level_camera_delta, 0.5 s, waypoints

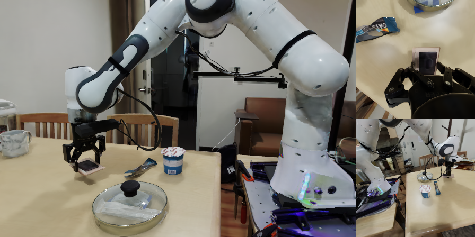R -318 347 708, 0 100 1, -63 1 -78, 77. Camera 399, 0 23 97, 100 -2 0

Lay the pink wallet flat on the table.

R480526474500500500460
